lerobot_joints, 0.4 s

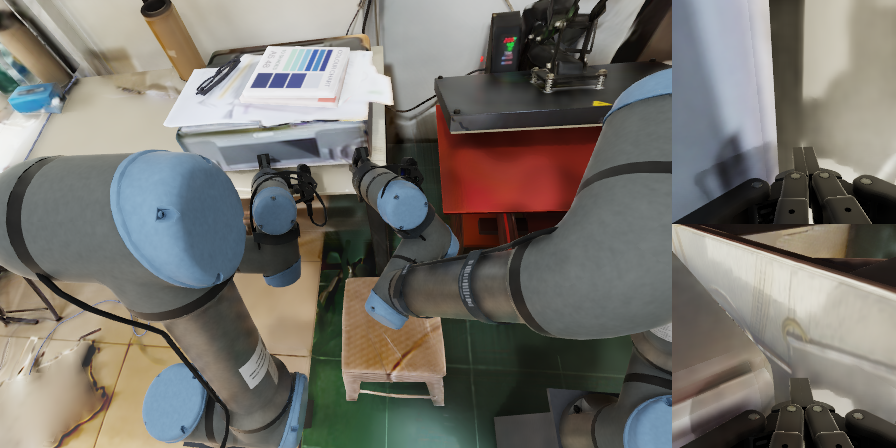R joints -27 -120 -119 17 62 127, 530 110 228, 71 37 -59, -63 -3 -78, 0. L joints -90 -109 -142 32 112 87, 518 331 229, 71 38 -59, -63 -3 -78, 2. Camera -4 3 936, 47 17 -87, 8 -99 -15
{"right_j1.pos": -27.2, "right_j2.pos": -120.2, "right_j3.pos": -118.6, "right_j4.pos": 17.1, "right_j5.pos": 62.2, "right_j6.pos": 127.2, "right_grip.pos": 1, "left_j1.pos": -89.6, "left_j2.pos": -109.0, "left_j3.pos": -142.2, "left_j4.pos": 31.6, "left_j5.pos": 111.6, "left_j6.pos": 87.4, "left_grip.pos": 2}

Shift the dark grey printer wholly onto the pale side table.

{"right_j1.pos": -27.3, "right_j2.pos": -119.8, "right_j3.pos": -118.7, "right_j4.pos": 15.9, "right_j5.pos": 62.9, "right_j6.pos": 127.6, "right_grip.pos": 0, "left_j1.pos": -89.6, "left_j2.pos": -108.5, "left_j3.pos": -142.3, "left_j4.pos": 30.3, "left_j5.pos": 111.5, "left_j6.pos": 87.6, "left_grip.pos": 2}
